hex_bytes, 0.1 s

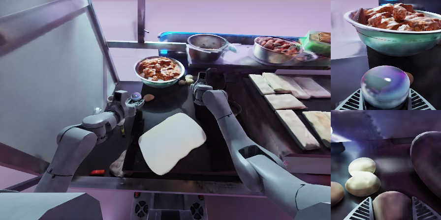R 223 549 681, 16 53 83, 98 -1 -18, 53. L -167 513 503, 21 47 86, 97 0 -24, 63. Base. Head 0 50. Camera 580, 0 77 64, 100 0 0

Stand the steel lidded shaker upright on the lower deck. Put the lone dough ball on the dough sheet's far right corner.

82C8057C2800800800943800800800800800800998800800800800800
